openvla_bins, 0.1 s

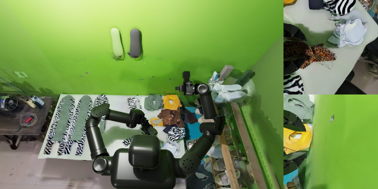R 324 -54 1265, -4 -5 100, 100 -4 4, 52. L 78 361 1276, 30 72 62, -76 57 -30, 34. Camera 1328, 1 -52 -85

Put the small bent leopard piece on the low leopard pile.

128 128 128 128 128 128 143 136 140 124 128 130 130 81
